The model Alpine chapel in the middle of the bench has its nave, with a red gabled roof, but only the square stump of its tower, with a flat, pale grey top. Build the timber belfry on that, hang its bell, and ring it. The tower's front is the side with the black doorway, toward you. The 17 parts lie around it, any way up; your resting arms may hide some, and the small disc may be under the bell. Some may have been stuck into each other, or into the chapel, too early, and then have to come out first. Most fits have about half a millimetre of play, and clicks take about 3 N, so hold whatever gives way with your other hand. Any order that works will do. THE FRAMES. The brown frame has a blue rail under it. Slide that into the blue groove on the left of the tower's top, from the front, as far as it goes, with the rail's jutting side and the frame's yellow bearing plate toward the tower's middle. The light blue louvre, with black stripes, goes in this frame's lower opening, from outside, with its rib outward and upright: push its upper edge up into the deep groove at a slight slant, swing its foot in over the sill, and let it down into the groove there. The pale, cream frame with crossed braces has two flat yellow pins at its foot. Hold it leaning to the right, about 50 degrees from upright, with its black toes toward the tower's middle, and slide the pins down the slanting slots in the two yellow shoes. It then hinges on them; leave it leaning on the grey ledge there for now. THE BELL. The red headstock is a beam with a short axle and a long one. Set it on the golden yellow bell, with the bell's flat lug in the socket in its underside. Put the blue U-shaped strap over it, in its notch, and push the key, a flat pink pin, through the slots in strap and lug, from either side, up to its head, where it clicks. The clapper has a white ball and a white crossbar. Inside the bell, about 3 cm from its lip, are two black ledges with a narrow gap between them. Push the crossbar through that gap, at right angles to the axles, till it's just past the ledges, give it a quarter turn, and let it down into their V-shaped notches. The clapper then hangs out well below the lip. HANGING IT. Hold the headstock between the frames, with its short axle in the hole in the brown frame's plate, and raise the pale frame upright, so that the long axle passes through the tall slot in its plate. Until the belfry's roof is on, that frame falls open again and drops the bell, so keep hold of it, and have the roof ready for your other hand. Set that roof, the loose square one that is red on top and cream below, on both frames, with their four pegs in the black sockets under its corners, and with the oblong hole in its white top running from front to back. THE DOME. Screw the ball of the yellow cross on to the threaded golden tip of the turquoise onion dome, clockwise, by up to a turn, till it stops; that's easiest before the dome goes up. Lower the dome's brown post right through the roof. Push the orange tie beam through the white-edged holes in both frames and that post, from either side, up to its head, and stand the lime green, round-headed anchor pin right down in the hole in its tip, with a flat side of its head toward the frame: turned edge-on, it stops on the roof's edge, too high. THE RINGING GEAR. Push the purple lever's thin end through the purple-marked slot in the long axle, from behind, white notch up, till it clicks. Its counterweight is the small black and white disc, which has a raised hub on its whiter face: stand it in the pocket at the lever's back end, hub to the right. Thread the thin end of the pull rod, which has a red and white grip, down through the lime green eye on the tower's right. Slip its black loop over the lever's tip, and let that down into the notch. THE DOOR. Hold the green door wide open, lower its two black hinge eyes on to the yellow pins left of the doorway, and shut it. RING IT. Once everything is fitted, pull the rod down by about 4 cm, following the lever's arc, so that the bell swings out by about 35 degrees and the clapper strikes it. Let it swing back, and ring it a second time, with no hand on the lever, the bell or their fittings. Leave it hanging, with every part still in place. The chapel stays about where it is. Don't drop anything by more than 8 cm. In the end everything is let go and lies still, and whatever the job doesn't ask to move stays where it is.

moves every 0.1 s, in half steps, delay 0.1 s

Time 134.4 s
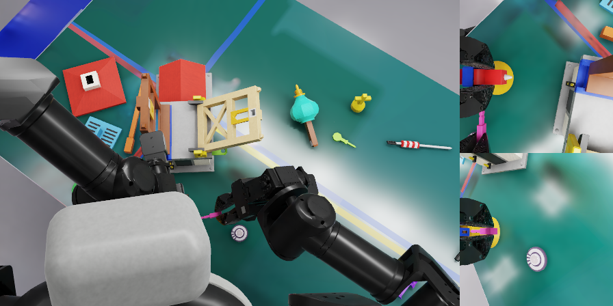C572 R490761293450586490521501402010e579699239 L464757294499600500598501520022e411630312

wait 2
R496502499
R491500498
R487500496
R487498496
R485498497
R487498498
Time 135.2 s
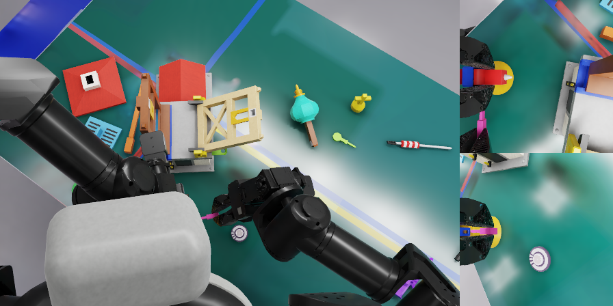C572 R487761293451586490521500402010e578701240 L464757294499600500598501520022e411630312

R491498498
R496498499
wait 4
R498498498
R497496496502500502492
R493496497
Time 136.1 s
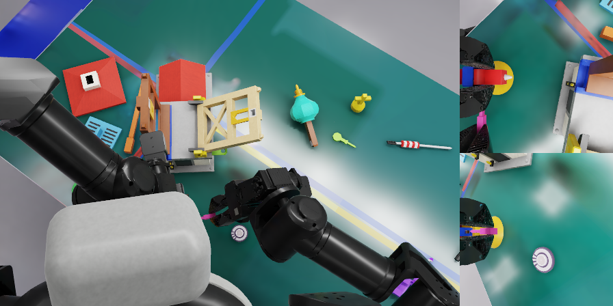C572 R486760292450586490521501402010e577701240 L464757294499600500598501520022e411630312

R491500498
R489502496
R491500498
hold
hold
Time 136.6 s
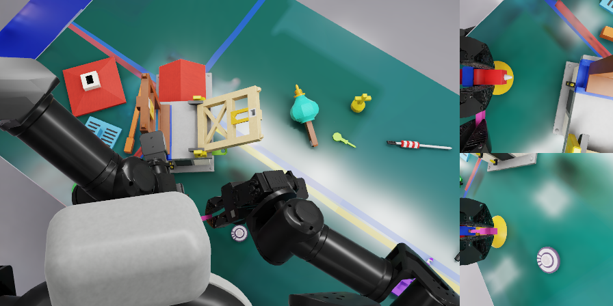C572 R484760292450586491521502402010e576702240 L464757294499600500598501520022e411630312

hold
hold
hold
R500502498
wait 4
R498500500
R496500501
R494500499 Le478520504
R494500501 Le475524505
R494498499 L504500497
R494498499 L504500499
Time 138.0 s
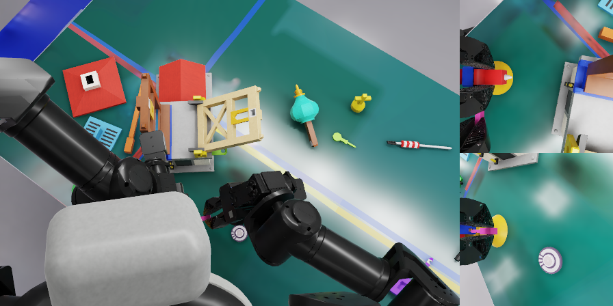C572 R483761291450586491521502402010e575703241 L464757294498600501598502520022e409633312

R491498498 L504500499
R492498500 L504500499
R489498498 Le488510500
R489500498 Le486510501
R489500496
